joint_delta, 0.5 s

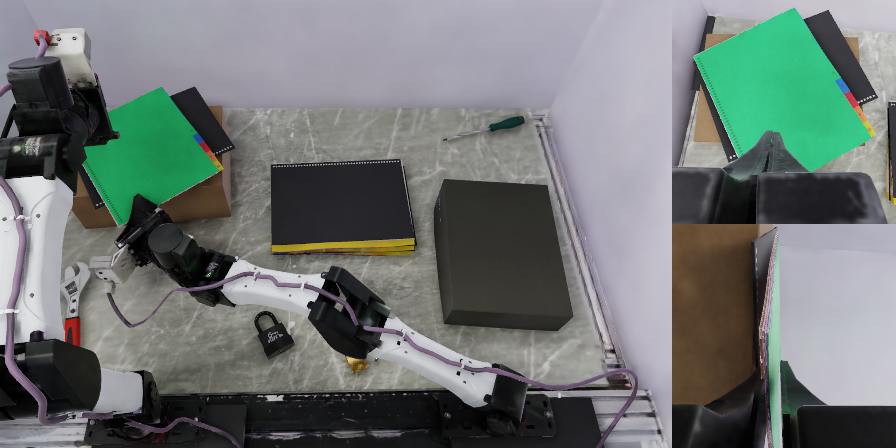R joints 67 165 142 18 18 -90, 371 349 144, 65 75 -7, 3 7 100, 8. L joints 6 79 89 -38 -1 0, 399 351 349, 89 11 -45, 12 -99 0, 0. Camera -186 5 971, 52 -3 -85, -2 -100 2

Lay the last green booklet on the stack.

R501458485506507500492 L497499499498495498500
